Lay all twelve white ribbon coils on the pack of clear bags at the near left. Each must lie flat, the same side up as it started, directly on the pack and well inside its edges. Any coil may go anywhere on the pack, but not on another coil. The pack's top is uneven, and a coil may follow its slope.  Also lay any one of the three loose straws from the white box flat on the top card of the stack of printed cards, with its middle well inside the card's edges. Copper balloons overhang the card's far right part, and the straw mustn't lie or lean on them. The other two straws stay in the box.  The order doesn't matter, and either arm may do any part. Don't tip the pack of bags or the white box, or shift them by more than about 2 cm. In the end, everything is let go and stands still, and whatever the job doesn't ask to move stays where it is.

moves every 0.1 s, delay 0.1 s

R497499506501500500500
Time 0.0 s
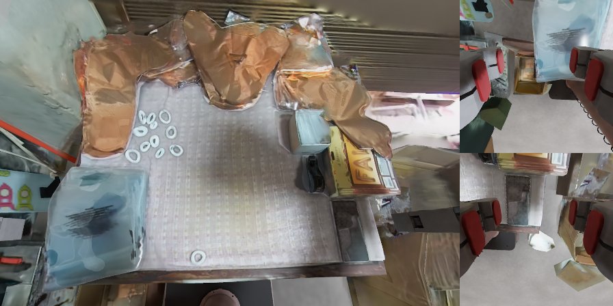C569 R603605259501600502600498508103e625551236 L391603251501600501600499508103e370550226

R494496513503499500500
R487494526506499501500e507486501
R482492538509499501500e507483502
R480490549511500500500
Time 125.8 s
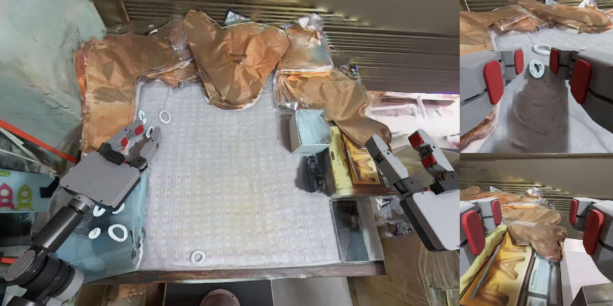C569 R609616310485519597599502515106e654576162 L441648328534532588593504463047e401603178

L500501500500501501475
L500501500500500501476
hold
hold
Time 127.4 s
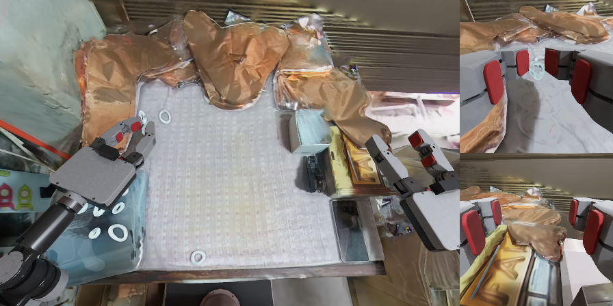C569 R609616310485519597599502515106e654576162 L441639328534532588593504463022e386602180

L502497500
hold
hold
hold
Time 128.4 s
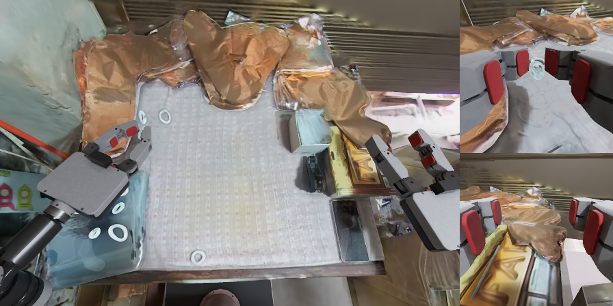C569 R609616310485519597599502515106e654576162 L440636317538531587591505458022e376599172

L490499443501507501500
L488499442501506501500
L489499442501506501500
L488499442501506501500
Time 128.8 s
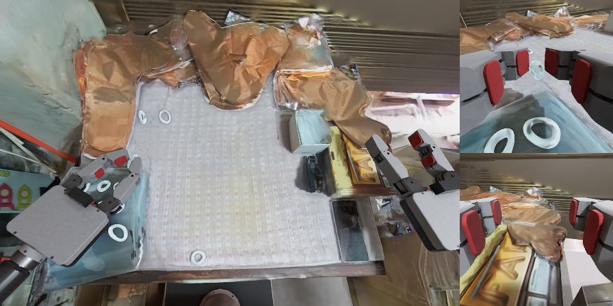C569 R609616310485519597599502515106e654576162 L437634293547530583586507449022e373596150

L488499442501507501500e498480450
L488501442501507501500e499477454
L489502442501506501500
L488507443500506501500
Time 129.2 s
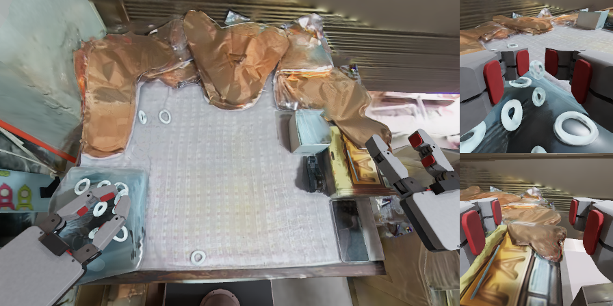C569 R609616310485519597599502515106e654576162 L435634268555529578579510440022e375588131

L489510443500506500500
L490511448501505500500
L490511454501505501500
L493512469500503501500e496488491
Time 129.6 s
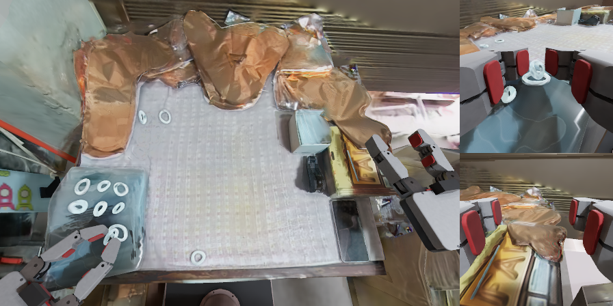C569 R609616310485519597599502515106e654576162 L432637246562527573573512433022e378581120

L495512483500502500500e495494497
L499511492
L499511498
L500506500
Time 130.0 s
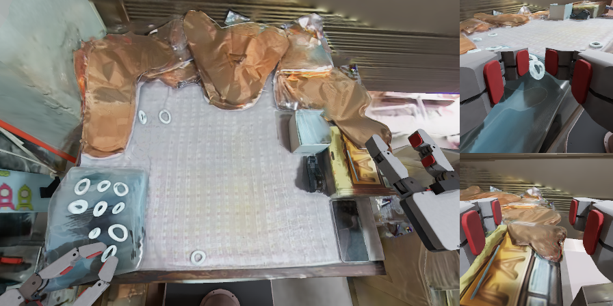C569 R609616310485519597599502515106e654576162 L431642241564528572572512432022e377579118

hold
hold
hold
L500499500500500500516
L500498500500500500516
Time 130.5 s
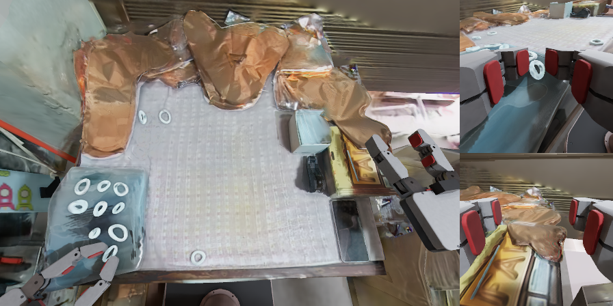C569 R609616310485519597599502515106e654576162 L431643241564528572572512432033e377579119

L500495500500500500505
L500492500
L501488505499499500500
L502484509
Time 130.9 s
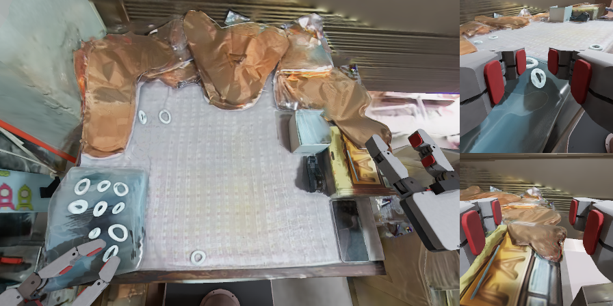C569 R609616310485519597599502515106e654576162 L431639242563528573573512432038e377579118

L507487523499496501540
L510494537498494501540
L513492549497493501540
L515491557497492501529
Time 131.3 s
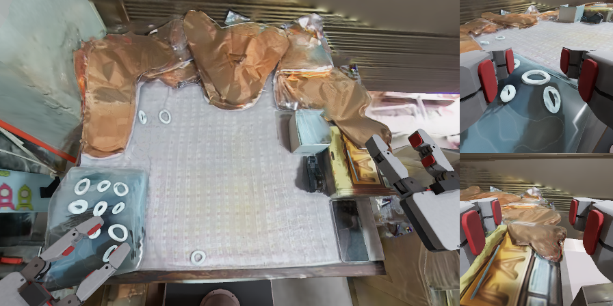C569 R609616310485519597599502515106e654576162 L434636256556532576578510438092e374582124

L518489560498492501512
L518490560498491501500
L519492559499492500500
L520494559499493499500
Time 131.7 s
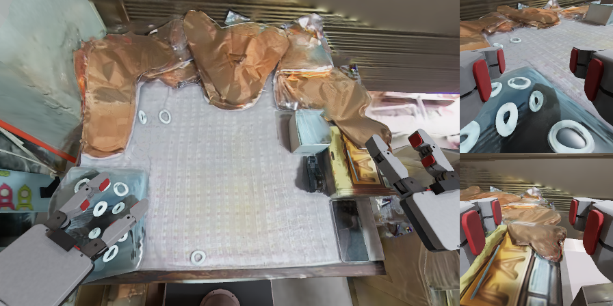C569 R609616310485519597599502515106e654576162 L439633283545535582586508450106e366590145

L518497561499492499500
L519498560500492499500e530522556
L518500560501492498500e545522544
L517501561501491497500
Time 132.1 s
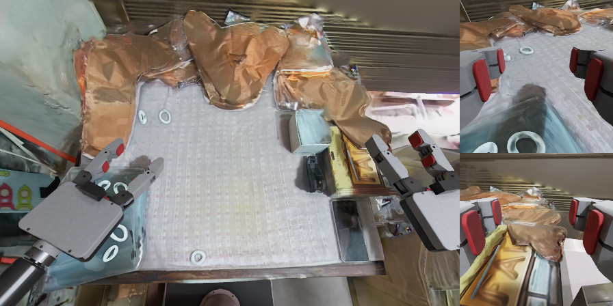C569 R609616310485519597599502515106e654576162 L444634308535536587592507461106e373598170

L516503562501491497500
L517503562502491497500
L513503554502492498500
L511503544501493498500
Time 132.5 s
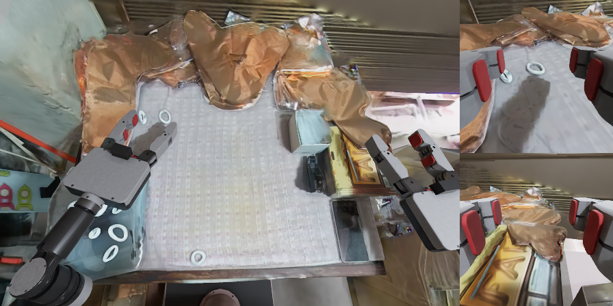C569 R609616310485519597599502515106e654576162 L449637333524533591596505473106e395602184

L506502530501495498500
L505501518
L500502509
L499499503e506499501
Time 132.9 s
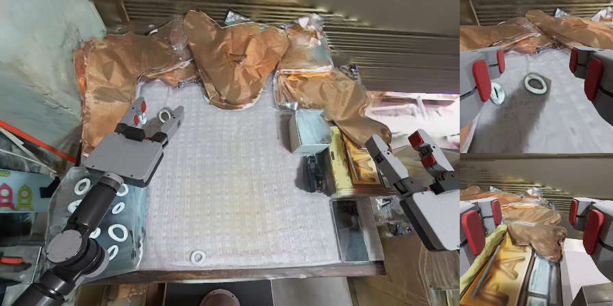C569 R609616310485519597599502515106e654576162 L451638342520532593597504477106e408600191

Le505500498
hold
hold
hold
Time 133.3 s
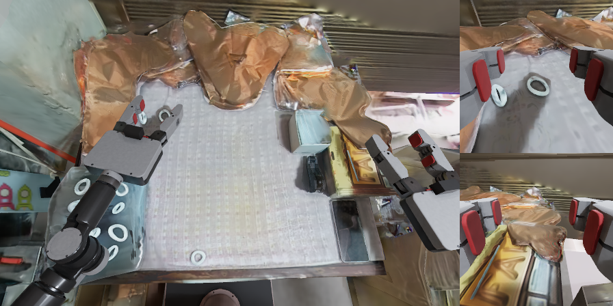C569 R609616310485519597599502515106e654576162 L451637343520532593597503477106e407599192

L500505500500500500460
L500510500500500500460
L500515501500501501500
L500517501500502502500
L500515501501502502500
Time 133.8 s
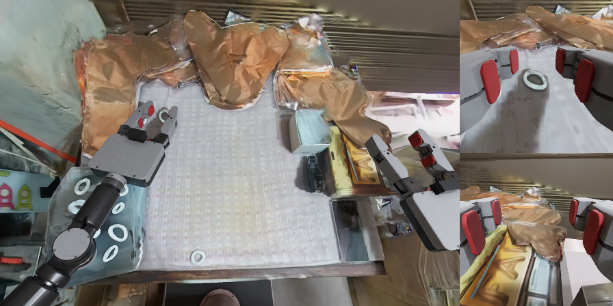C569 R609616310485519597599502515106e654576162 L452643342522532592597502476066e402598195

L500511500501502501500
L500508500
L500506501
L501505500
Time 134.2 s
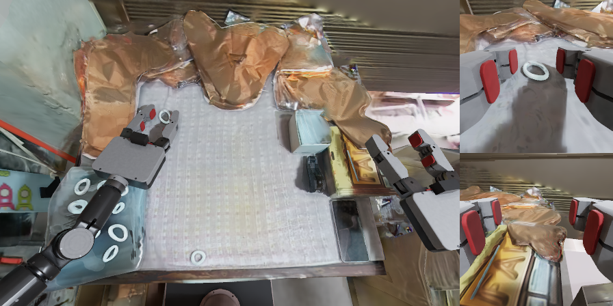C569 R609616310485519597599502515106e654576162 L452647342523532592597503475064e396596200

L500505500
L500503500
hold
L500500500500500500472
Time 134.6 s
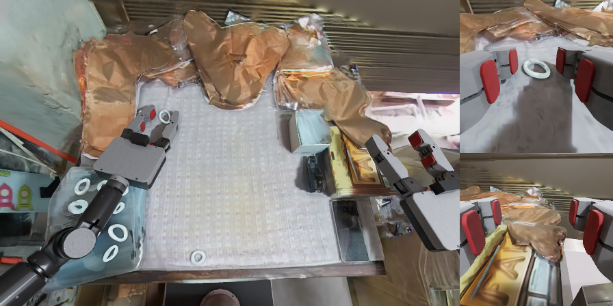C569 R609616310485519597599502515106e654576162 L451648343523531592597503475065e396595202

L500500500500500500472
hold
hold
hold
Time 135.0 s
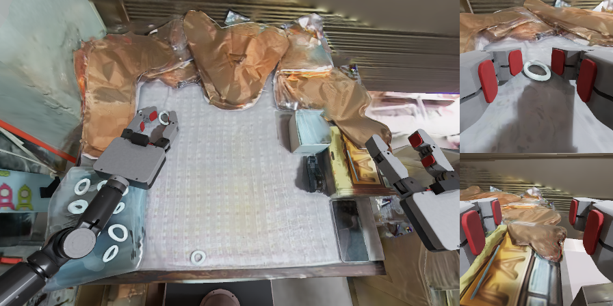C569 R609616310485519597599502515106e654576162 L451648342523531592597503475038e396595201

L501496500
L501492500
L500484500
L499478500
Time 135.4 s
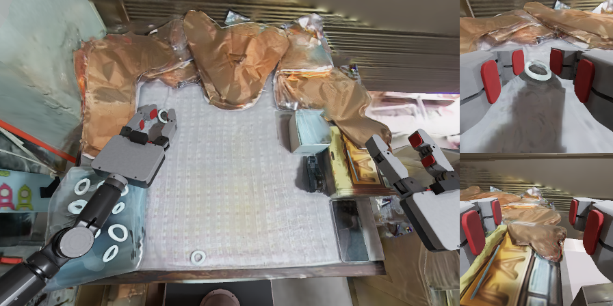C569 R609616310485519597599502515106e654576162 L451644343523531592596505474037e399596198

L499478500
L499481499
L500490499e501502496
Le489500504
